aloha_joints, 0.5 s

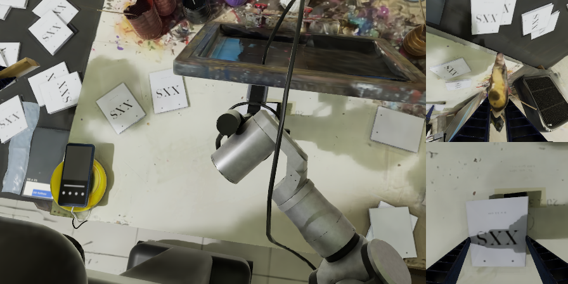R joints -28 -38 39 -108 -23 81 -39, 388 -185 40, 42 -1 -91, 1 -100 1, 87. L joints 12 62 17 -114 79 57 -42, 386 363 194, 55 -27 -79, 73 62 29, 21. Camera 175 -177 875, 19 10 -98, 16 -98 -7
[0.204, 1.088, 0.288, -1.990, 1.377, 0.992, -0.727, 0.20, -0.495, -0.669, 0.682, -1.889, -0.407, 1.410, -0.684, 0.84]

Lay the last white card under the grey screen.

[0.204, 1.088, 0.288, -1.990, 1.377, 0.992, -0.727, 0.00, -0.486, -0.662, 0.695, -1.844, -0.401, 1.356, -0.701, 0.74]
